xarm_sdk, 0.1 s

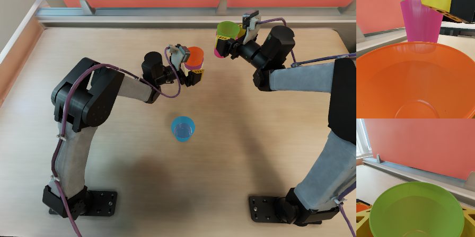R 553 -147 177, 79 62 -1, 62 -79 -1, 73. L 504 -41 84, 50 -87 -3, -87 -50 3, 92. Camera 54 4 553, 41 3 -91, 3 -100 -2
right.set_servo_cartesian([553.0, -146.5, 176.7, -134.3, -89.2, -7.7])
right.set_gripper_position(668)
left.set_servo_cartesian([504.4, -41.0, 83.6, 138.2, -87.7, -18.5])
left.set_gripper_position(844)

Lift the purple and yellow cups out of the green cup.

right.set_servo_cartesian([553.0, -146.5, 176.7, -139.4, -89.2, -2.6])
right.set_gripper_position(628)
left.set_servo_cartesian([505.0, -35.9, 85.1, 132.6, -88.6, -12.9])
left.set_gripper_position(850)
